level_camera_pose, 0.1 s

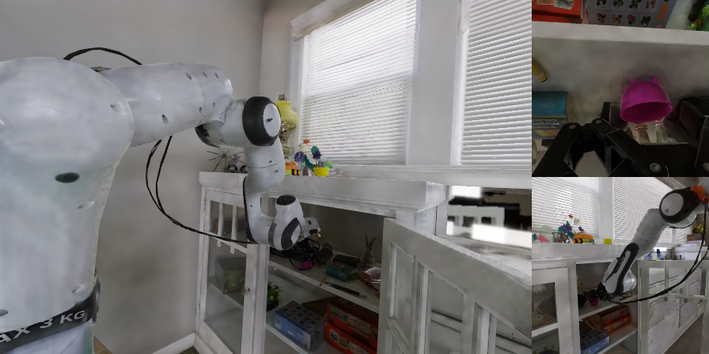R 188 335 911, 34 78 53, -79 -7 61, 76. Camera 373, 0 0 100, 100 -6 0
R547584478534578553421493561076

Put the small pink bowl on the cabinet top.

R549586481535577554421493561076
